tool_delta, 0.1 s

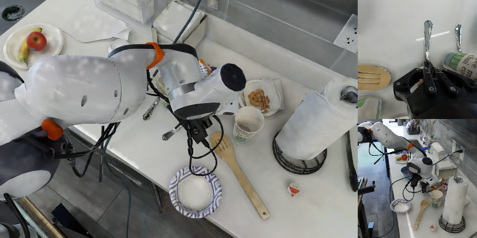R 37 844 444, -25 95 19, -63 -31 71, 9. Camera 862, 0 89 46, 100 0 0

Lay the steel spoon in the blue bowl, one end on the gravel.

R519504468500501500491
